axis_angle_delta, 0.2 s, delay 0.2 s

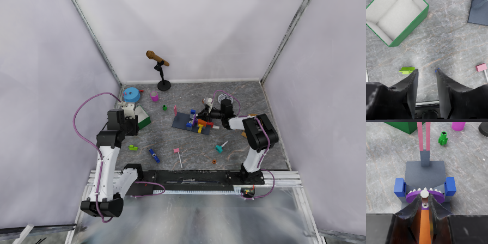R 360 -46 120, 26 95 -19, 96 -27 -2, 11. L 215 294 237, 70 -6 -71, -10 -100 -1, 27. Camera -173 0 971, 50 5 -87, 1 -100 -5

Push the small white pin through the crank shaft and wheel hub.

right position: 0.0 0.2 -0.4; rotation: -0.06 -0.11 0.99 0.4; gripper: 0.0
left rotation: -0.12 -0.99 -0.05 0.1; gripper: 2.8
